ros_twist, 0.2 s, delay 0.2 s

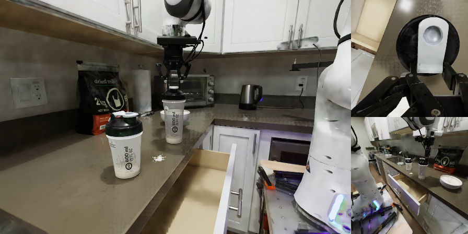R 498 -121 220, 0 0 -100, 91 42 0, 42. Camera 228 524 261, 36 -90 -23, -93 -37 0

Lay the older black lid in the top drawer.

twist: {linear: {x: 0.000, y: -0.001, z: -0.012}, angular: {x: 0.00, y: 0.00, z: 0.00}}
gripper: {position: 0.001}
